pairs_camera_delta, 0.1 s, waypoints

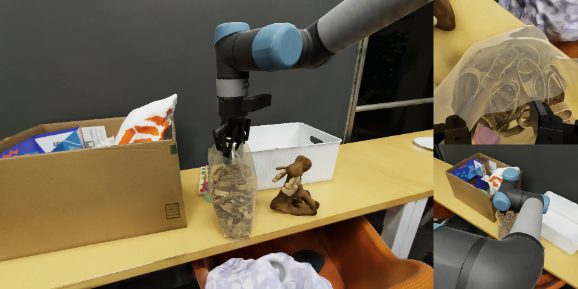R 45 28 560, 4 94 35, -62 30 -72, 44. Camera 420, -4 -94 -34

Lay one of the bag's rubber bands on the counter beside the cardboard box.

position x=+2 y=+2 z=+1 rotation rx=-0.1 ry=+0.3 rz=+0.0 grip=+1
